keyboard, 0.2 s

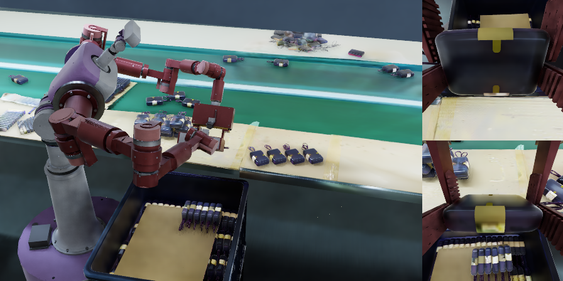R -15 1038 1480, 18 66 73, 97 1 -24, 87. L -9 1051 1506, -16 76 -63, -97 -1 24, 87. Camera 1173, 0 56 83, 100 0 0

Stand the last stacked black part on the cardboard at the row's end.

R> x41 L> a1 s1 x41
